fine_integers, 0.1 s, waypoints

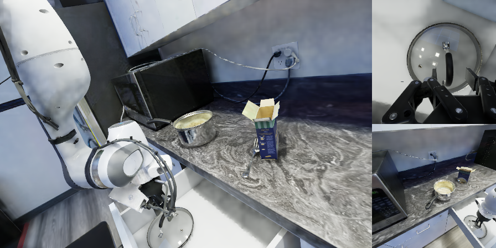R 357 113 -107, -2 -1 -100, -31 95 0, 54. Camera 270 -377 356, 46 81 -36, 77 -57 -30
35747,11338,-10748,4856,-30795,40,5437

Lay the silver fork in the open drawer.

35922,10993,-3327,4871,-30666,120,5434
